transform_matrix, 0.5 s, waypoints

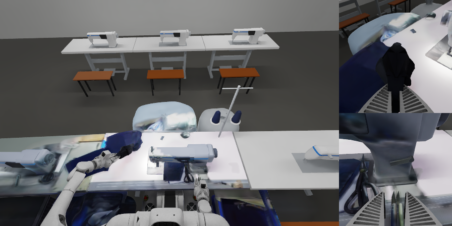R 322 -236 64, 74 -9 -66, -11 -99 1, 41. L 503 422 134, 61 -39 -69, -64 -75 -14, 12. Camera -70 -28 1319, 66 2 -75, 0 -100 -2
right matrix: 0.660 -0.113 0.743 0.322 -0.065 -0.994 -0.093 -0.236 0.748 0.013 -0.663 0.064; gripper: 0.041
left matrix: 0.465 -0.644 0.607 0.503 -0.530 -0.752 -0.392 0.422 0.709 -0.139 -0.691 0.134; gripper: 0.012

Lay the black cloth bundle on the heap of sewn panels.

right matrix: 0.662 -0.132 0.738 0.328 -0.089 -0.991 -0.097 -0.241 0.744 -0.002 -0.668 0.039
left matrix: 0.655 -0.446 0.610 0.562 -0.341 -0.895 -0.288 0.442 0.674 -0.020 -0.738 0.127; gripper: 0.000
